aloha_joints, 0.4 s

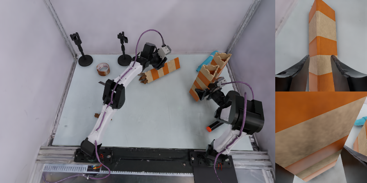R joints -19 101 24 73 -51 -2, 387 -302 112, 85 52 -4, 52 -85 -1, 73. L joints -29 153 144 -25 21 24, 575 -72 111, 50 -70 -51, -85 -50 -16, 36. Camera -184 21 963, 53 6 -85, 4 -100 -4
[-0.501, 2.672, 2.505, -0.431, 0.368, 0.425, 0.43, -0.327, 1.768, 0.425, 1.270, -0.885, -0.030, 0.85]

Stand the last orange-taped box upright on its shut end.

[-0.536, 2.653, 2.292, -0.171, 0.244, 0.542, 0.43, -0.321, 1.787, 0.429, 1.227, -0.878, -0.070, 0.78]
